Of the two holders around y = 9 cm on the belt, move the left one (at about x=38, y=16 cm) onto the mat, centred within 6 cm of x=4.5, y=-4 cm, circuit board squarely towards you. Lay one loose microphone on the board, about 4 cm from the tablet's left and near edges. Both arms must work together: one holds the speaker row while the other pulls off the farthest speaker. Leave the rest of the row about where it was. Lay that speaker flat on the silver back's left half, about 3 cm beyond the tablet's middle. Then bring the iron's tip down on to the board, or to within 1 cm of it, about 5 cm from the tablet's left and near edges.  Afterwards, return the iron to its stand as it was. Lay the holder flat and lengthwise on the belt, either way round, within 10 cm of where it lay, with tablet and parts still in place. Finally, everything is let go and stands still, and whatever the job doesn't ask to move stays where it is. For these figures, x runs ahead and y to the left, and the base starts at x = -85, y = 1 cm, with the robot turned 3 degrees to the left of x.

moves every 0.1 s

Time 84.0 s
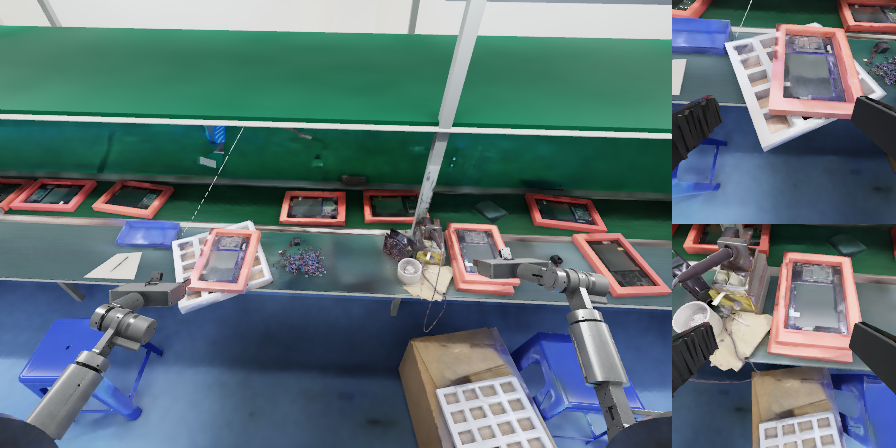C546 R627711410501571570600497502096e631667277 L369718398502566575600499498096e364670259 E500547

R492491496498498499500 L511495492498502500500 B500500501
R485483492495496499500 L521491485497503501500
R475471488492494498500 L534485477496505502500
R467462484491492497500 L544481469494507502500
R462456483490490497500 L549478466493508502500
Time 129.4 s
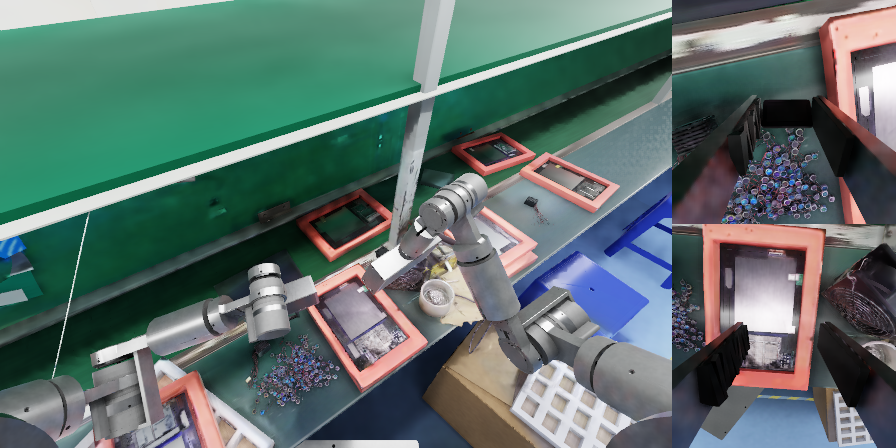C547 R530668359484596521579500562050e592649312 L472697350503597524593488535035e401654304 E500547

R557473526492502494500 L538501506519517505490e517499492
R557473526492502494500 L538500506519516504490e516500491
R555479528494502495494 L537501505519516504490
R555484529495502496494 L536501506519516505490
R553494530496504497500e527490516 L538500506520516504490
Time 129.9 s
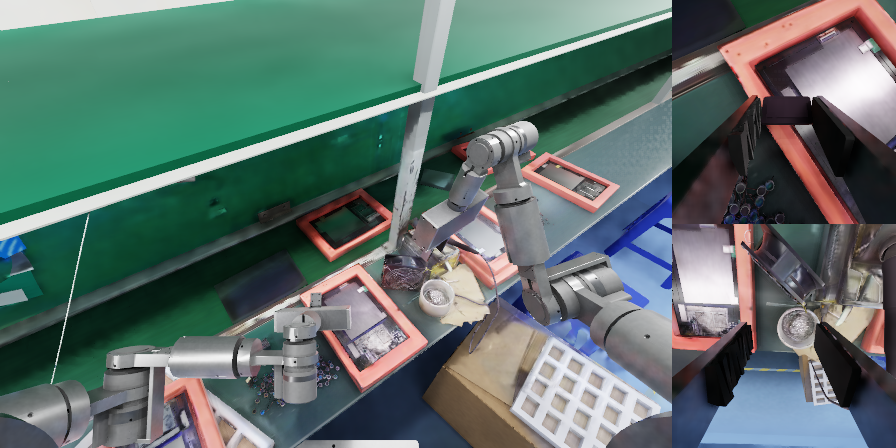C547 R563656375495600507581500559044e606638330 L495697355509580559600491497035e409652302 E500547

R549503531498505498500e526495509 L537500506519516504490
R547507530499505499500 L532504505517514504490
R545508529499505499500 L527507505514511503490e508501493
R533506521499504500500 L515515502507506502490e505503491
R523504514 L505522499502502501490
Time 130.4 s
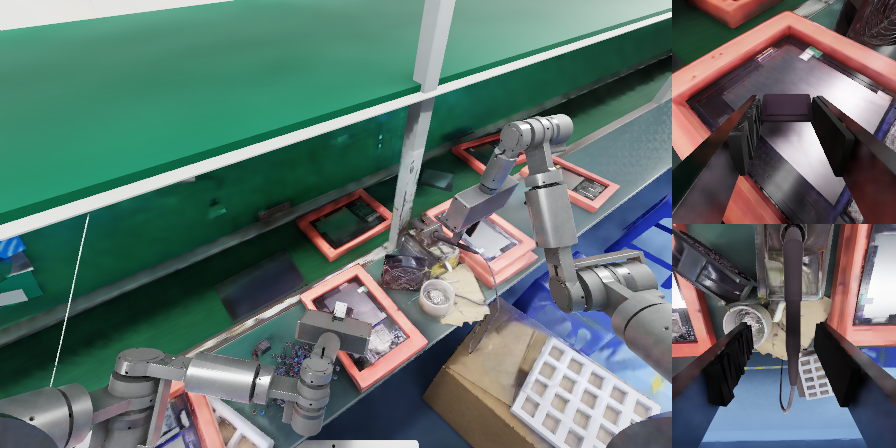C547 R584659388497600505585500553044e619635333 L508700357518565574597500476035e413652300 E500547

R511502507 L501517500
R503500502 L500511500
Re494501499 L500505500
Re494501499
hold
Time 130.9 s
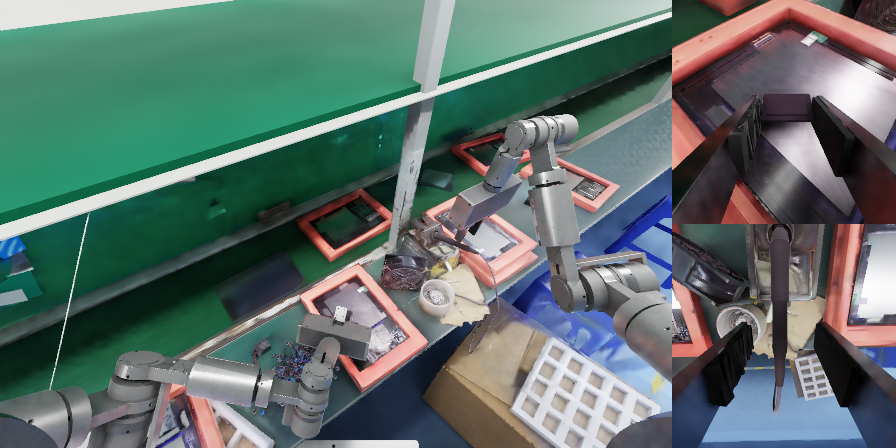C547 R587659390497600505585500553044e619635334 L508706358518564574597500476035e413652298 E500547

hold
hold
hold
hold
hold
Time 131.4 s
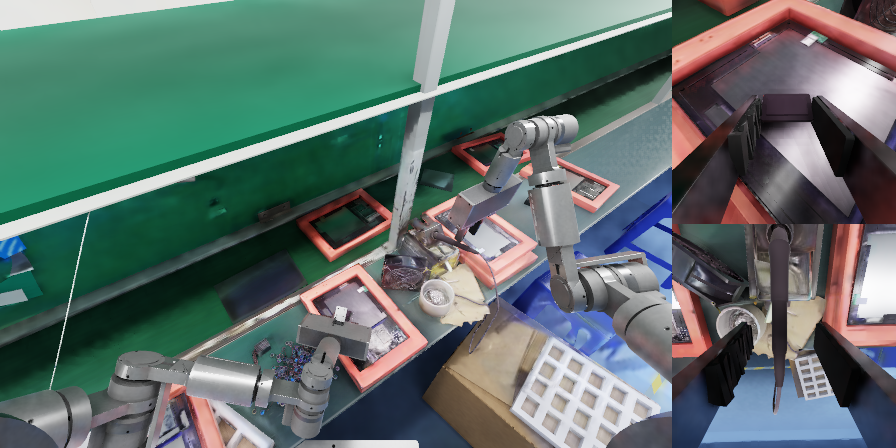C547 R587659390497600505585500552044e619635333 L508706358518564574597500476035e413652298 E500547

hold
R498511501499501499500 L500500500500500500514
R496521502 L500500500500500500514
R496521501 L497492494500500500508
R498518500 L494483489
R499517500 L492485481496508502500
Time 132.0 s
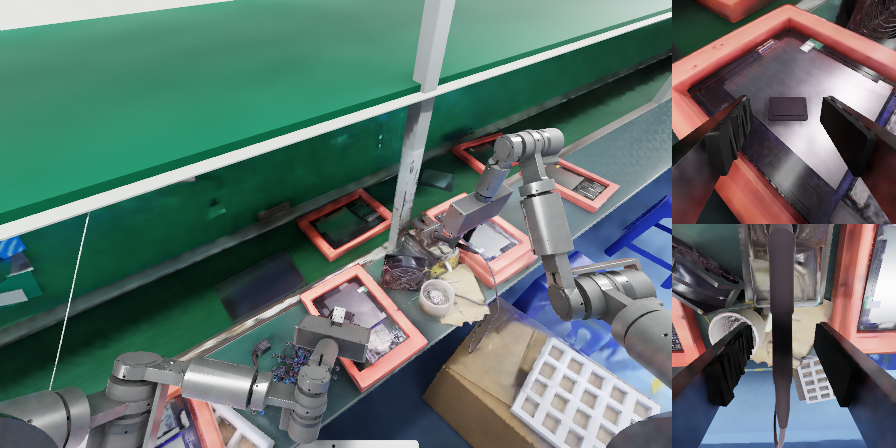C547 R585668391498600505586500552044e618638331 L507701353520565573596500473049e411653299 E500547

R500515499 L492489473492514505500
R501508499 L490492468490519506500
R501502500 L491495464488523507500
R500501500500500500460e494501499 L490497466488522508500e479500509
R500501500500500500460e494501499 L491496468489521507500e484499508
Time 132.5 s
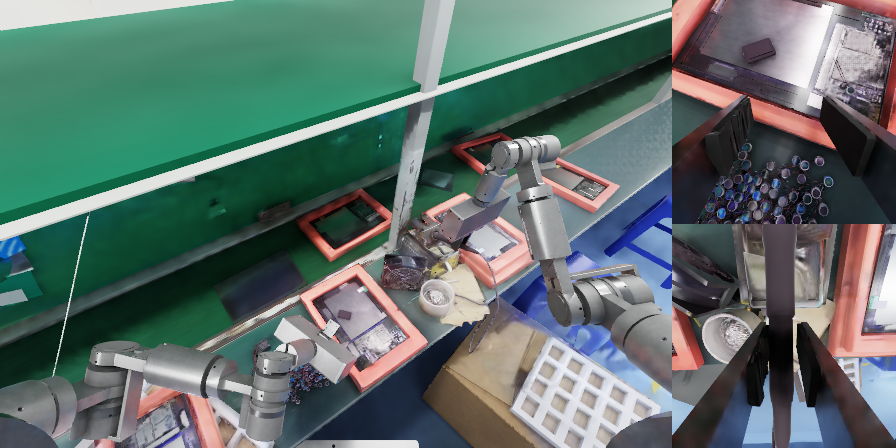C547 R586671391498600504586500552016e618640329 L502698334534582546579502438049e399654304 E500547

R499500500499500500481 L494497475491516505500
R500500500500500500487 L496498484494511503500
R500500500500500500487 L498499492497505502500
R500501500500500500487
hold
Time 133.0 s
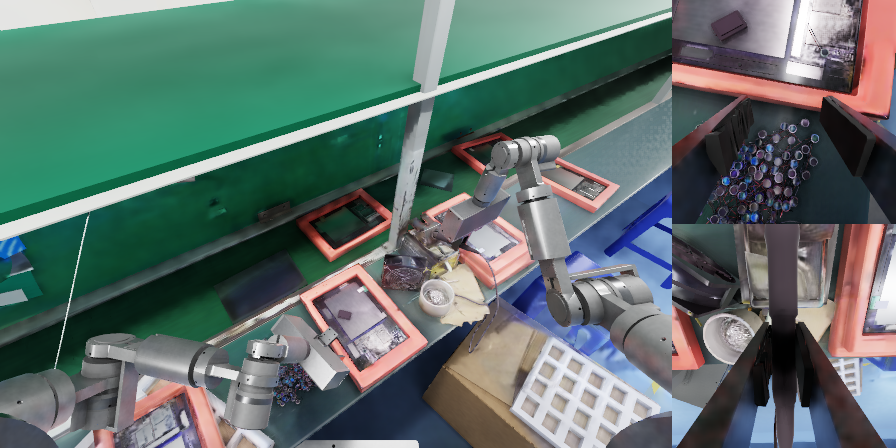C547 R585671391498600504586500552014e618640329 L501697328536587535570500428049e396652307 E500547

hold
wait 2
R504497493
R508493486
R511491483
R513490480
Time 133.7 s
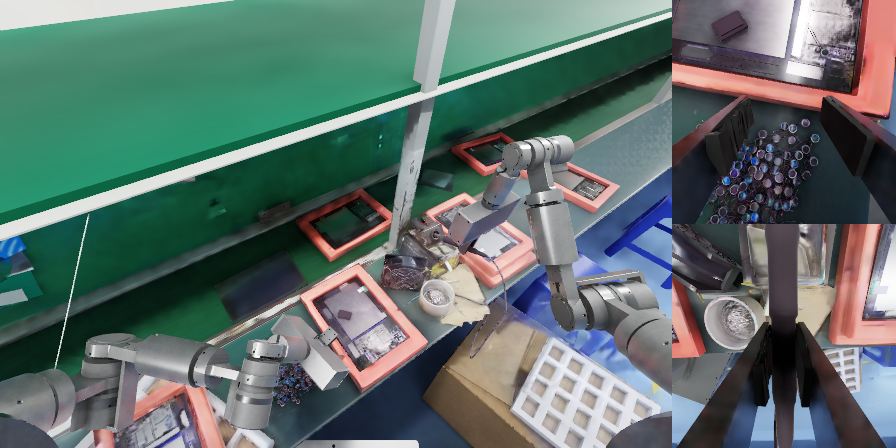C547 R589668384498600504585500552014e620642327 L501697328536587535570500428049e396652307 E500547

R514490479
R513490479
R513489479
R513490479
R500493478499493499490
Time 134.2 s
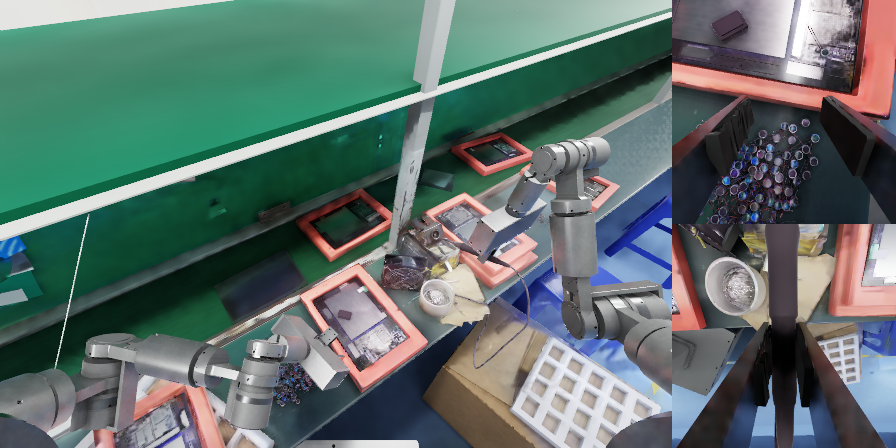C547 R595662372498600504584500554014e625645324 L501697328536587535570500428049e396652307 E500547

R486496479499485499490
R473498478500478499490
R465500477499473499490
R461502474499471499490
R460502473499471499490
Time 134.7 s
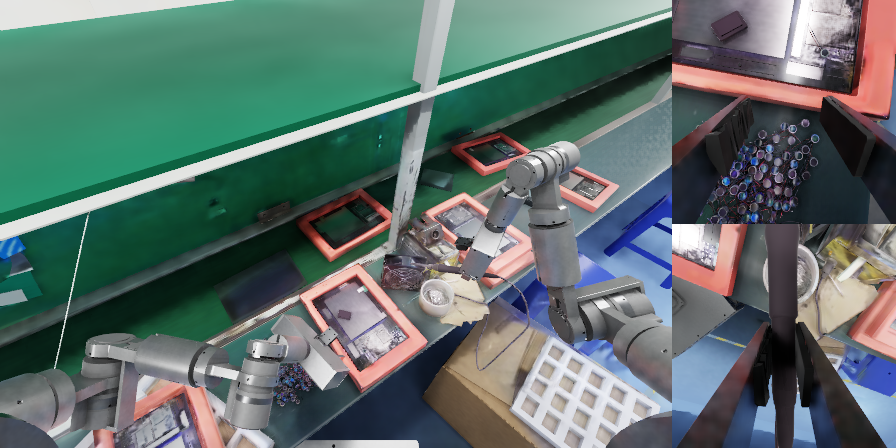C547 R581662361498600501555500583014e619646324 L501697328536587535570500428049e396652307 E500547

R461508470498476497490
R461514466498480495490e480503495
R464521463497486493490e479506491
R469525465498492492490
R469526464498493492490
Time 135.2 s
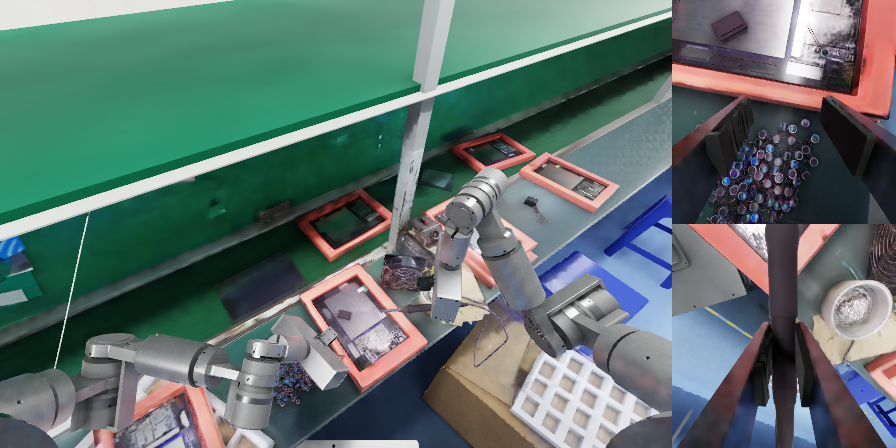C547 R560672340511599498524500597014e606649318 L501697328536587535570500428049e396652307 E500547

R471525464498494492490
R480523476498496495490
R489523486499497498490
R496520493
R499517498e507504498
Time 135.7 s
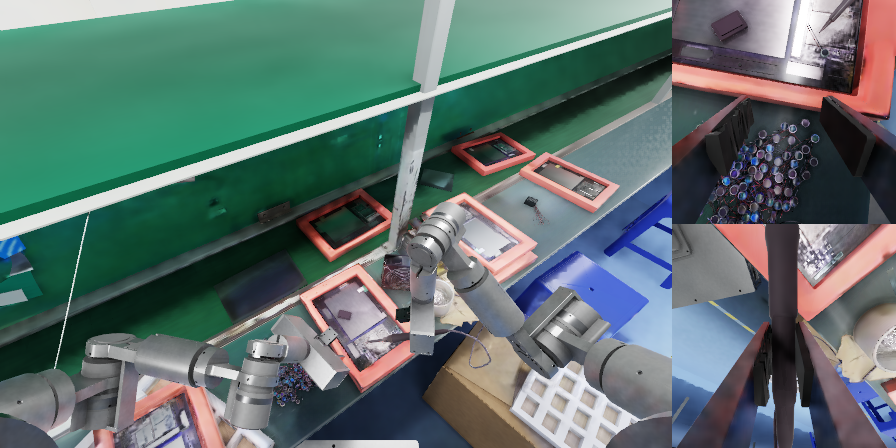C547 R552684331517599497518500598014e600653311 L501697328536587535570500428049e396652307 E500547

R501512500e507502501
R501509500
R500506499
hold
hold
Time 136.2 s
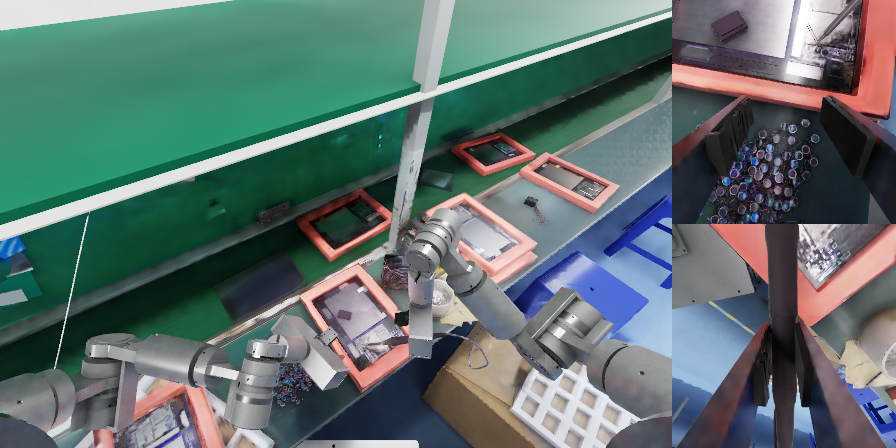C547 R552687331517598497518500598014e602654311 L501697328536587535570500428049e396652307 E500547

hold
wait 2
R501488501
R501477501
R508471512501502503490
R517469523501504505490
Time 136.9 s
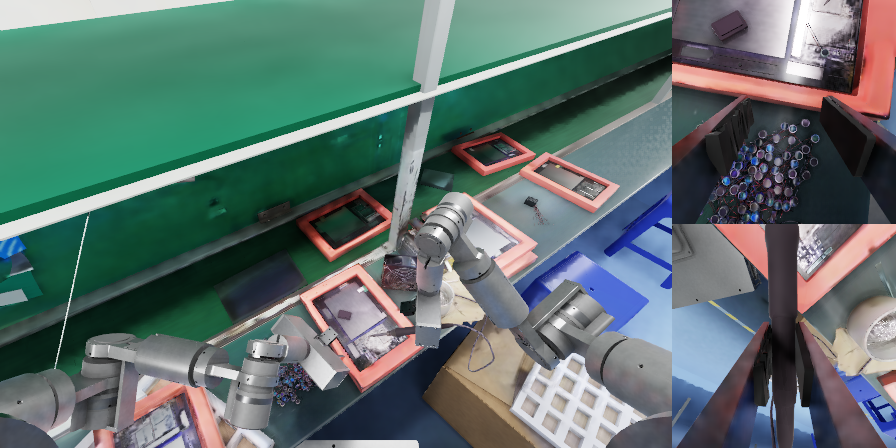C547 R555677334515599496520501598014e603651315 L501697328536587535570500428049e396652308 E500547

R526471532502505507490
R531471538503506509490
R534475538503510508490 L499500502500506501486
R537476538503514507490e536487519 L499500503501511503486
R541483535502521505490e537489515 L499500506501516506495
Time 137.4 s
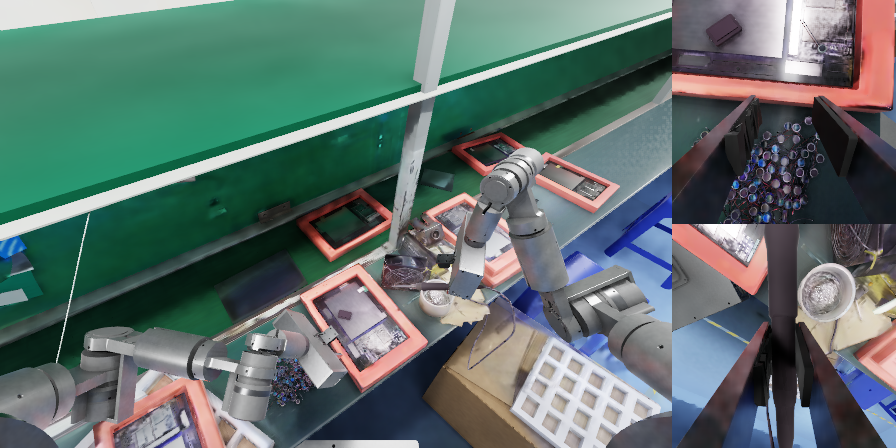C547 R572663354500600500539500592014e618645325 L501697329537588531560503420037e395650311 E500547

R545489533502526503490 L499500506501520507500
R544494528502528502490 L499499508502521507500e499485519
R542496524501530501490 L499500508501521508500e502484518
R537498521500527500490 L499499508501521508500
R533499519501524500490 L499499508501521507500
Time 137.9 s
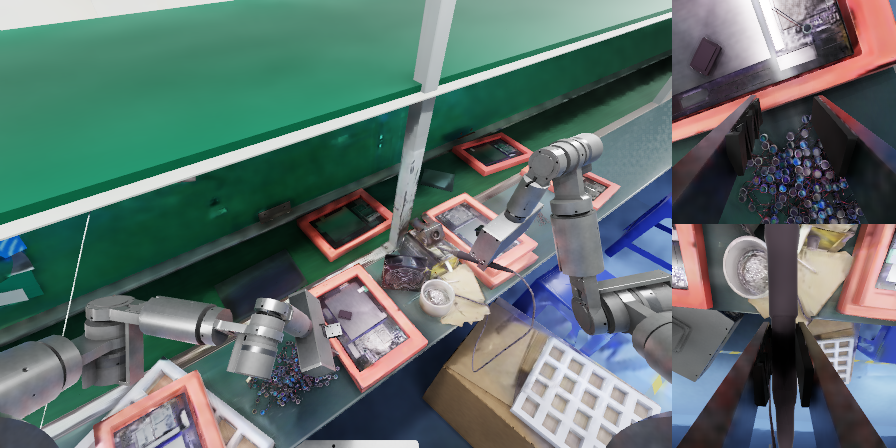C547 R592660367499600502577500563014e630643326 L500697331534592519525510404036e395642321 E500547

R516503518501515501490 L499499508501521507500
R502506517500506501490 L499499508502521507500
R495507516 L499499508501521507500
R491508516 L499500507501521508500
R490508515 L500499507502521508500e515484508
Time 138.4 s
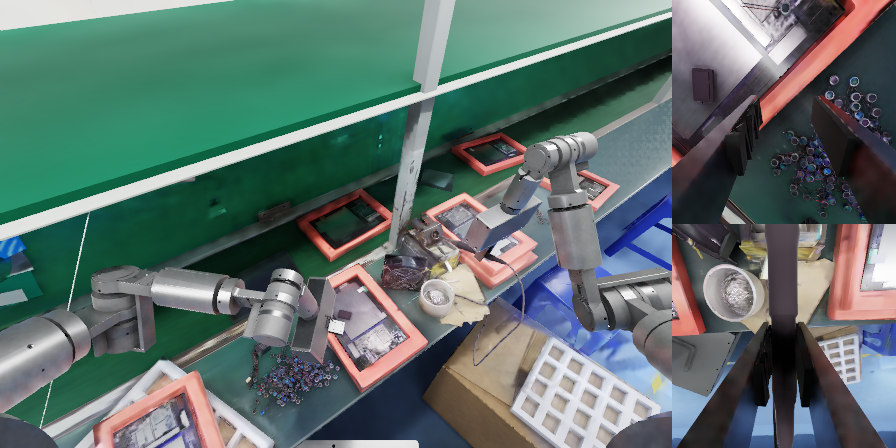C547 R594664377498600503586500551014e630642328 L499697335524597507478512403036e401629330 E500547

R490508515e496495506 L500499507501522507500e515485506
R491507515 L500499507501521507500
R491507515 L499499508501521507500
R490508515 L499499507501522507500
R491508515 L499500507501521508500
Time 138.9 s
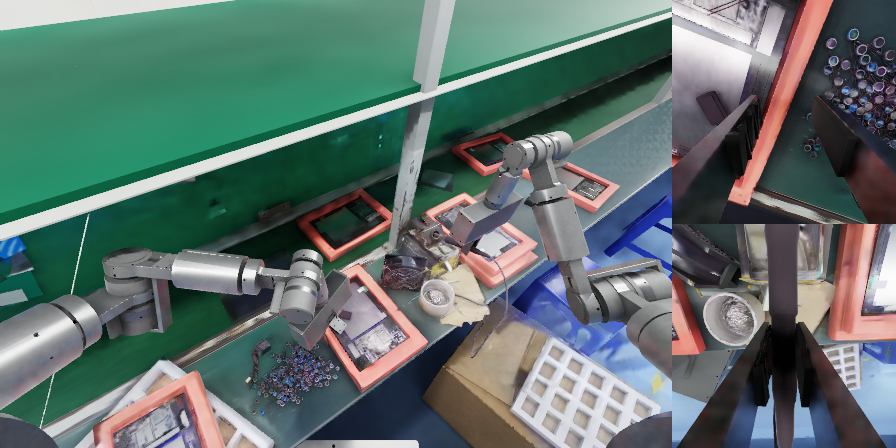C547 R589668385498600503586500551014e628640330 L499697338513599501442508419036e408621333 E500547

R492506513 L500500506501520508500
R493505511 L500499507502520507500
R494505509 L500499506501517506500
R495504507e489499501 L500499504501513505500
R497501504e491500500 L500500502501507502500e506501497
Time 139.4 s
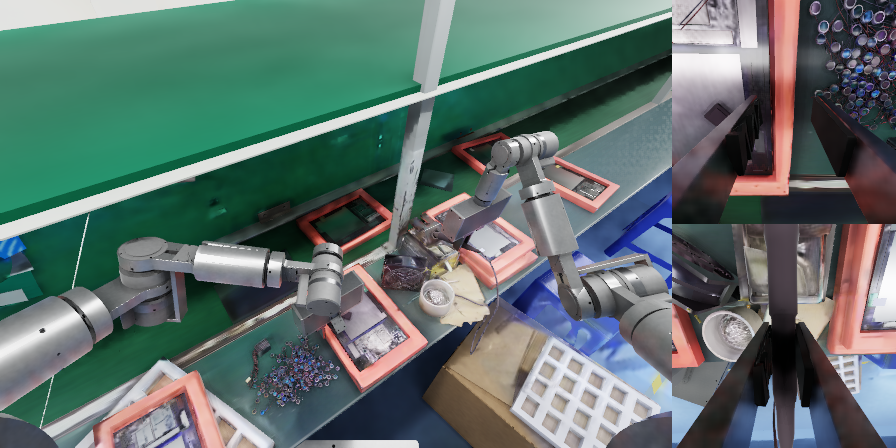C547 R586671390498600503586500552014e623638331 L498697342500600501417501444036e418614333 E500547

R498500500 Le500505498
hold
hold
hold
R500500500500500500527 L500508500
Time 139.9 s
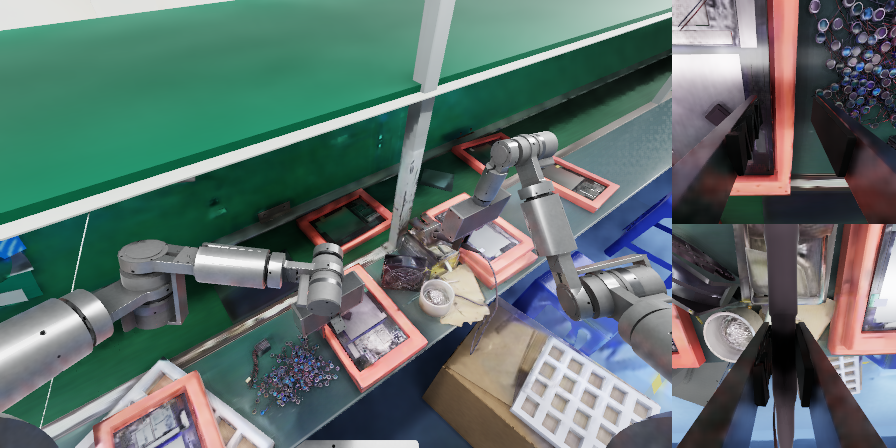C547 R586671390498600503586500551021e623638332 L498698342500600501417501445036e419615332 E500547

R500500500500500500527 L499517500
R500493500500500500512 L498517500
R500486500 L499516500
R500477501 L499514500
R500470501 L500513499
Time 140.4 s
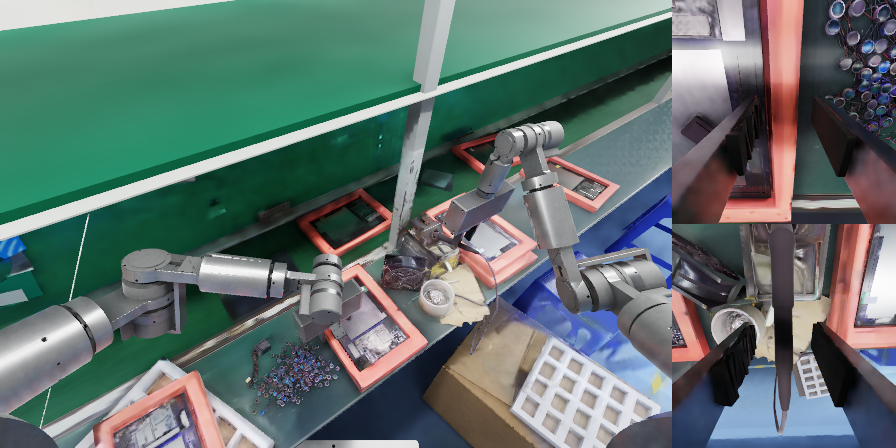C547 R586663390498600503586500552040e622635334 L498706342500600501417501445036e419619330 E500547

R499475501e490489508 L500507500
R499483501e490493504
R499492500 L500500500499499500465
R500498501 L500500500499499500465
L500501500500500500483
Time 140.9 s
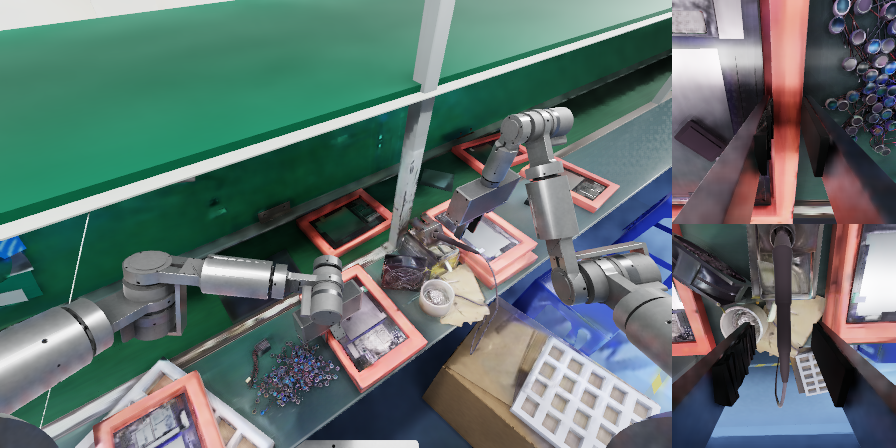C547 R586657390498600503586500551040e619632336 L498707342500600500417500444018e419619330 E500547

L500501500500500500483
L500500500500500500483
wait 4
L500490500
L500479500
L491476503500496500490
L481478505500492500490
L468486509500486500490
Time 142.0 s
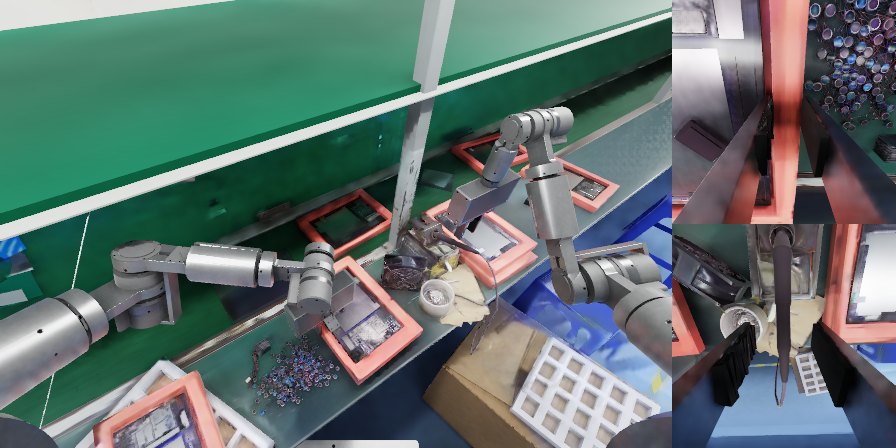C547 R586657391498600503586500551040e619632336 L492697343500600500423500437018e412617334 E500547

L459493512500482500490
L460497514500479500490
L464498515500477500490e464515502
L470500515500478500490e471515498
L474501514500478500490
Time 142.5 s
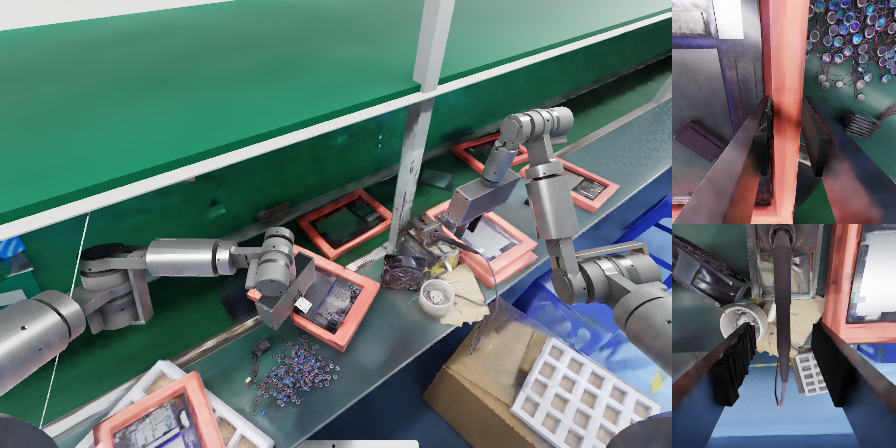C547 R586657391498600503586500551040e619632336 L474696349500600500451500413018e395622336 E500547

L477501515500477500490
L479502515500477500490
L479502515500477500490
L480501515500477500490
L480501515500477500490
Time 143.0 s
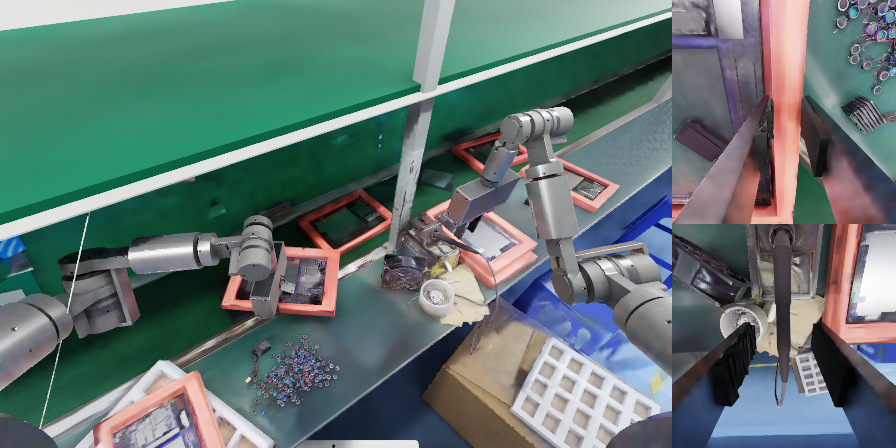C547 R586657391498600503586500551040e619632336 L461696358500600500498500400018e385625336 E500547

L480502515500477500490
L479502514500478500490e486510494
L479502515500478500490e487511494
L481503514500477500490
L480503515500477500490
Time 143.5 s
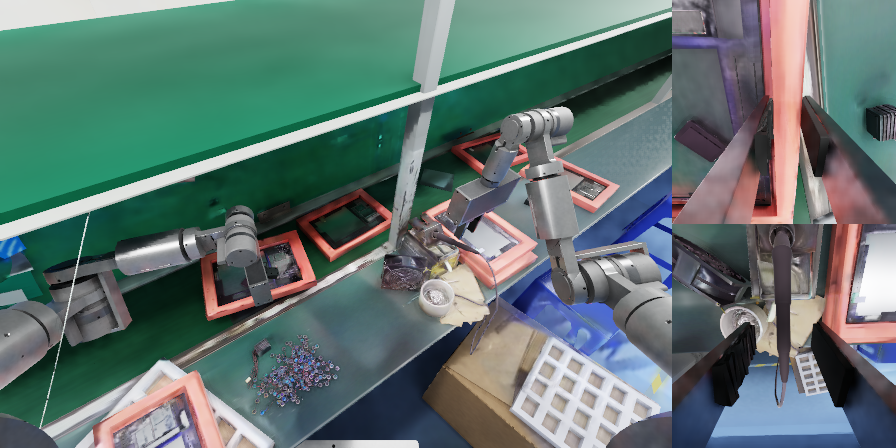C547 R586657391498600503586500551040e619632336 L450697366500600500541500409018e378629334 E500547

L483510512500482500490
L487517509500486500490
L493520504500493500490
L498520501
L500517500
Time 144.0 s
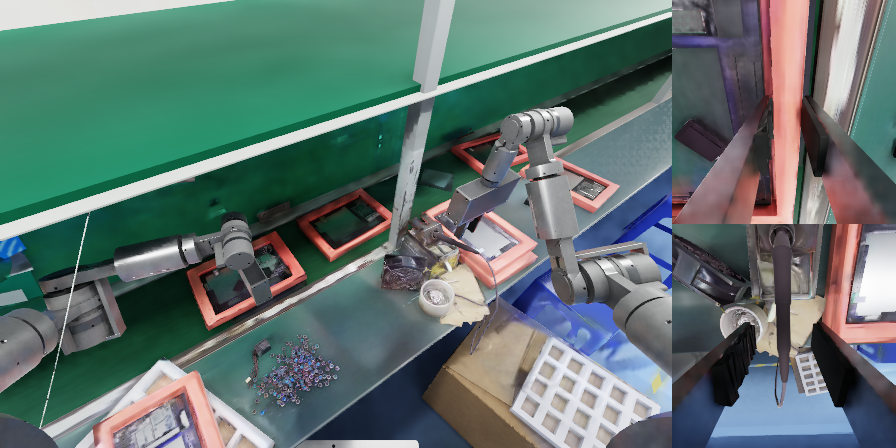C547 R586657391498600503586500551040e619632336 L446705369500600500556500417018e375632331 E500547

L500512499
L500506500
hold
hold
hold
L500500500500500500517
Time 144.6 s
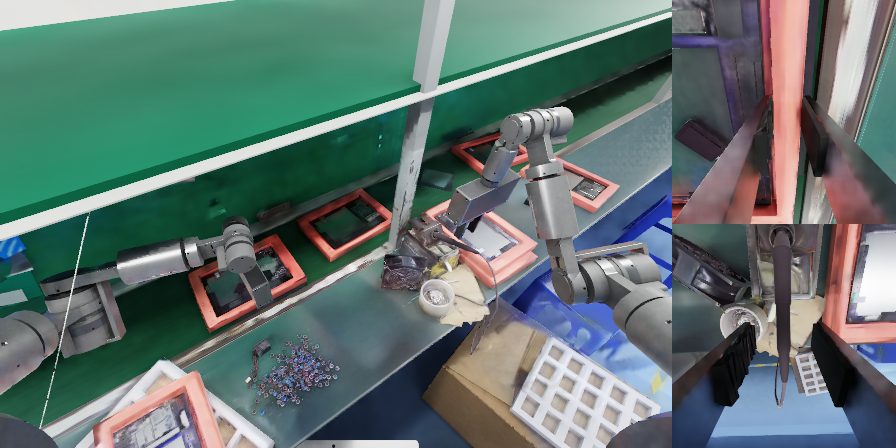C547 R586657391498600503586500551040e619632336 L446708369500600500556500417023e375633330 E500547

L500500500500500500518
L500500500500500500507
hold
hold
hold
L500492500
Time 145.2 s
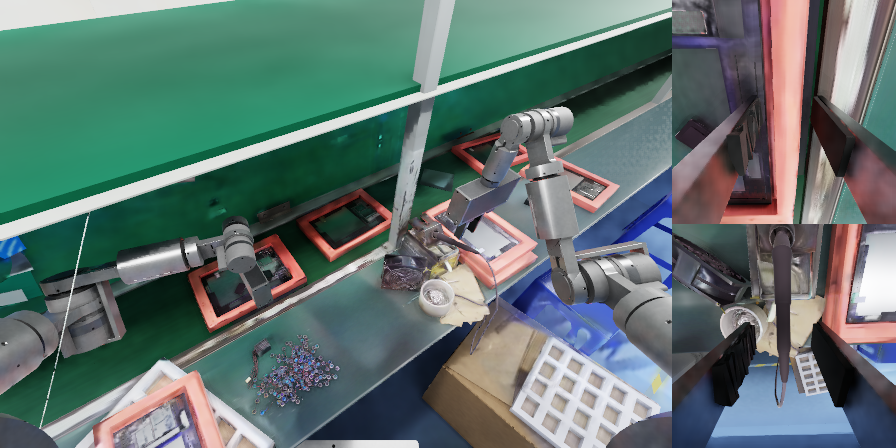C547 R586657391498600503586500551040e619632336 L446708369500600500556500417035e375633330 E500547

L500484500
L503476496502500498500
L506471492503500496500
L510475486504500493500
L514479480506500491500
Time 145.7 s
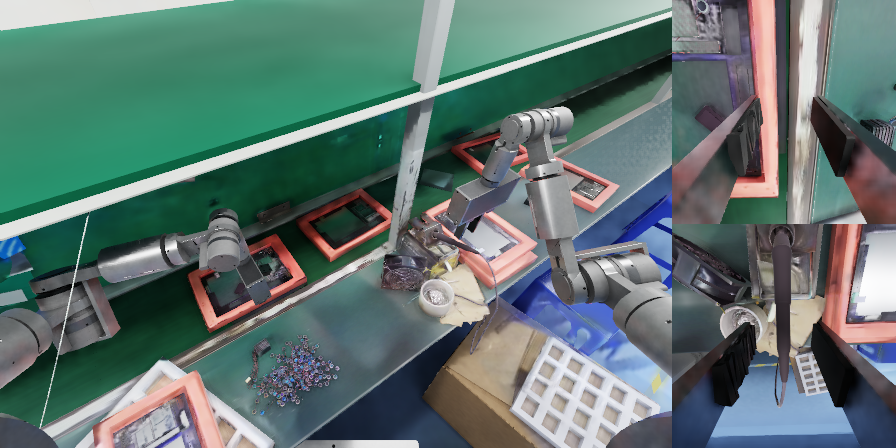C547 R586657391498600503586500551040e619632336 L450695364508600506555500417035e371632331 E500547

L510486483505499493500
L507490488503500495500
L503495494
Le500505496
Le501504497
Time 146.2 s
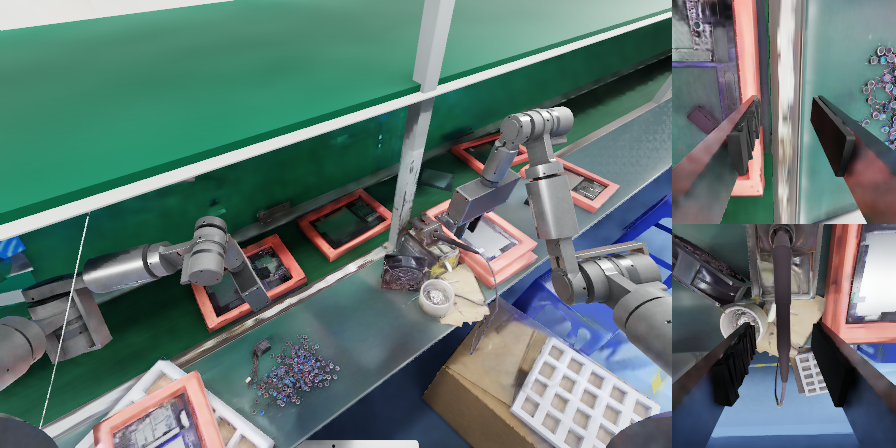C547 R586657391498600503586500551040e619632336 L452691360514598510555500417035e368635328 E500547

hold
hold
hold
hold
hold
